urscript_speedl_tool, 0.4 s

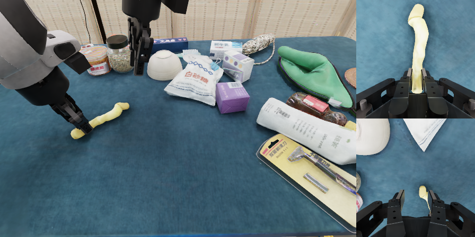R -106 235 412, -24 97 -10, 36 -1 -93, 40. L -228 319 295, 13 98 13, 73 -1 -69, 14. Camera 344, -2 72 70, 100 3 0

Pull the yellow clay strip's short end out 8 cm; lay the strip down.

speedl(in_tool([0.000, 0.000, 0.000, 0.00, 0.00, 0.00]), a=5) # right
rq_move(136) # right
speedl(in_tool([0.014, 0.000, -0.041, 0.00, 0.00, 0.00]), a=5) # left
rq_move(255) # left
